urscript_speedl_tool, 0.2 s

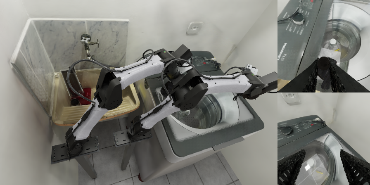R 577 431 503, 32 46 83, 94 -3 -35, 89. L 283 479 526, 54 74 41, 50 11 -86, 26. Camera 904, 12 76 64, 99 -15 0

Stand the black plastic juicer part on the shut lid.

speedl(in_tool([0.007, -0.006, -0.001, 0.04, 0.04, 0.00]), a=5) # right
rq_move(12) # right
speedl(in_tool([-0.008, 0.003, 0.004, -0.01, -0.05, 0.00]), a=5) # left
rq_move(222) # left
